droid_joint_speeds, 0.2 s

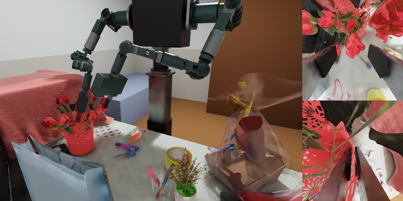R joints -62 73 44 -88 12 91 82, 529 -246 142, 29 -17 -94, -64 -76 -6, 5. L joints -120 -103 148 -80 -20 81 30, 546 -40 269, 19 -39 -90, -98 0 -21, 55. Torso joints 308. Base. Head 0 58. Camera 1078 536 569, -81 -48 -34, -51 86 0

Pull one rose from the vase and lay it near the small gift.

[0.00, 0.00, 0.00, 0.00, 0.00, 0.00, 0.00, 1.00, -0.04, 0.00, 0.13, 0.31, -0.09, -0.32, 0.02, 0.30, 0.000, 0.000, 0.000, 0.00, 0.00, 0.00]
